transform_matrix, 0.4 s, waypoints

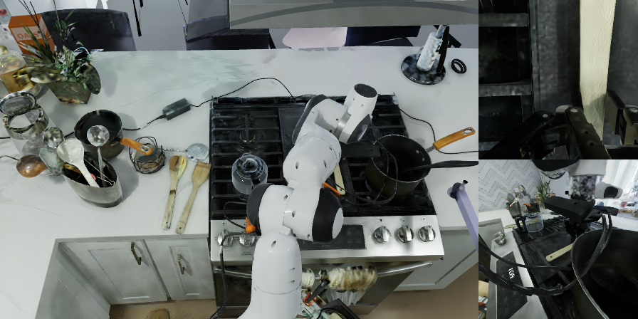R 302 -610 51, 3 4 -100, 65 76 5, 22. Camera -94 198 1206, 44 -39 -81, -66 -75 0
matrix: -0.761 0.648 0.029 0.302 0.648 0.760 0.045 -0.610 0.007 0.053 -0.999 0.051; gripper: 0.022

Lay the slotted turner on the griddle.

matrix: -0.762 0.647 0.032 0.303 0.648 0.761 0.040 -0.612 0.002 0.051 -0.999 0.040; gripper: 0.000
